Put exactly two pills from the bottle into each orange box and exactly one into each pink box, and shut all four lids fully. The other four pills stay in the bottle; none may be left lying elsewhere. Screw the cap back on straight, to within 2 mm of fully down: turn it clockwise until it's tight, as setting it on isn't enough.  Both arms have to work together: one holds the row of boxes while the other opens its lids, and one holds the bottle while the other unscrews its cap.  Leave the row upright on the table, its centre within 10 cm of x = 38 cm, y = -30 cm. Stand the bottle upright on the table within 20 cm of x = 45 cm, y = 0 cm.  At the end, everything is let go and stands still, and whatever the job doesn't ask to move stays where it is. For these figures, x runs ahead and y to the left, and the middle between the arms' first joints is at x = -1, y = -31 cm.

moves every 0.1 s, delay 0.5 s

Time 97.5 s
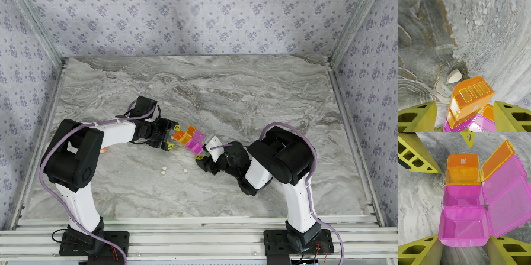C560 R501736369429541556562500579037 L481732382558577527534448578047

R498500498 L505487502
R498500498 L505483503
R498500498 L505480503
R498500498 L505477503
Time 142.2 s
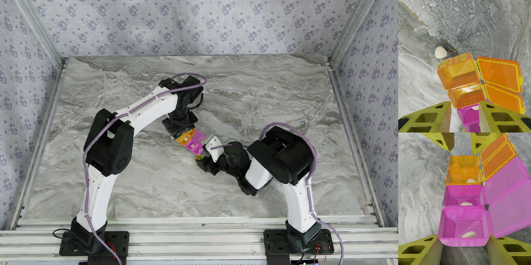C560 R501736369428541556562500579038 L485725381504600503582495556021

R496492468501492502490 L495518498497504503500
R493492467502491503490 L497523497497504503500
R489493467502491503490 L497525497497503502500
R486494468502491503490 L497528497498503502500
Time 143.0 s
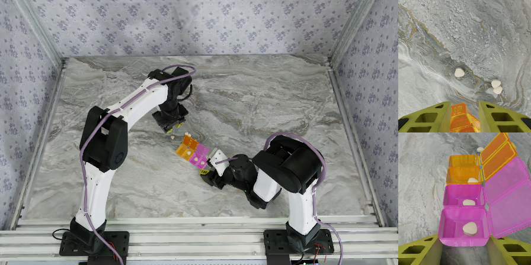C560 R504736355426544550556499583038 L478723384502600501582498558021

R495500493 L499516499499503501500
R497500494 L498515498499502501500
R497500494 L497514497498502502500
R497500494 L497513497498503502500
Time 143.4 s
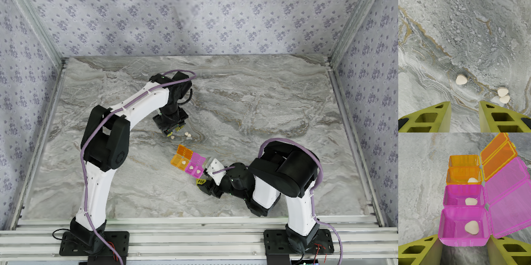C560 R501736347423544546550499586038 L477728384501600500582499558021

R498500494 L497512497498503502500
R498500495 L497512497498502502500
R499500496 L497511497498502502500
R499500497 L498508498
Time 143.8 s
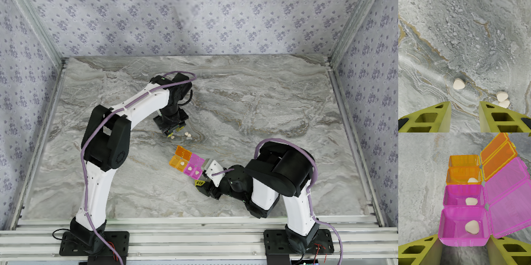C560 R500736347422542546550498586038 L478730384502600501582498557021

R499500498 L499503500
hold
hold
hold
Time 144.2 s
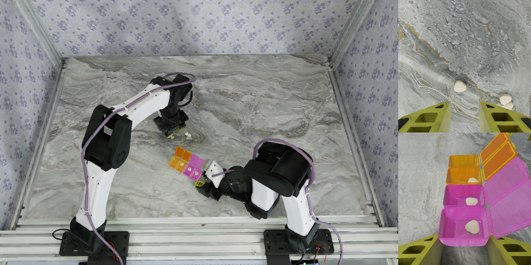C560 R499736346421542546550499587038 L477731384501600499582500557021

L498504500501500500505
L496508501501500500506
L496509501
L498505503
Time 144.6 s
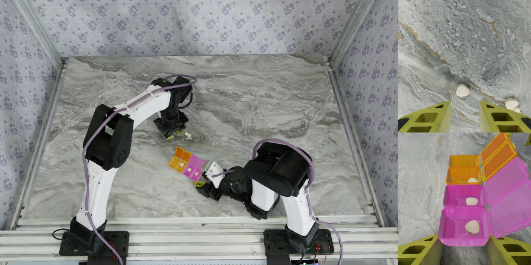C560 R499736345421541546550499587038 L477733383500600498583501556021

L499502504
L499502503
L499502502
L498504501
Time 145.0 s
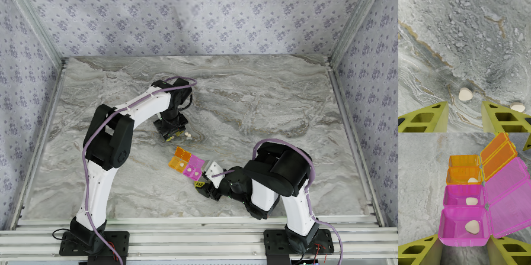C560 R499736345421541546550499587038 L476735383500600498583501555026

L498505501
L498505501
L498504502
L498503501
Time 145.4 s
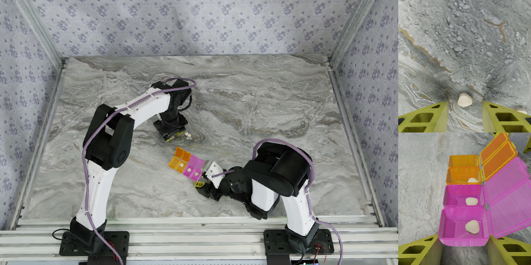C560 R499736345421541545549499587038 L477736383501600499583500555026

L498502501
L498502500
L498502500
L498502500
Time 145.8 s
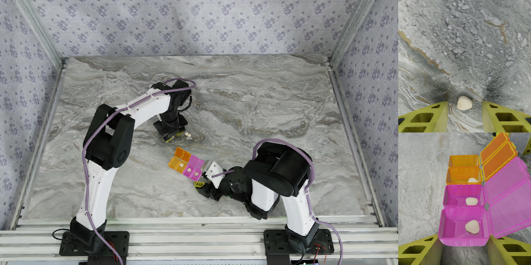C560 R499736345421541545549499587038 L477737383501600499583500555026

L498501501
hold
hold
L499501501
